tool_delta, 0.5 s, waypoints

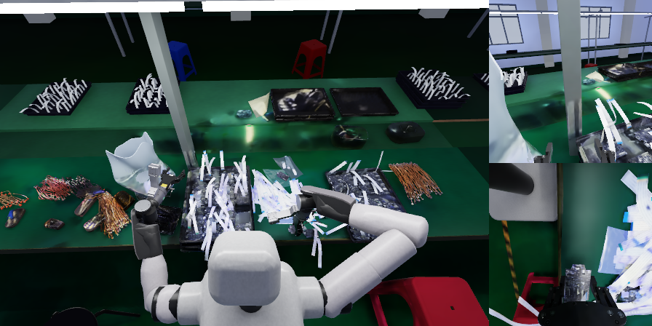R 240 1021 430, 2 100 0, -5 0 100, 40. L -334 877 660, 21 24 95, 97 3 -22, 70. Camera 1077, 0 78 63, 100 0 0

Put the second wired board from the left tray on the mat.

R499495536501502501492
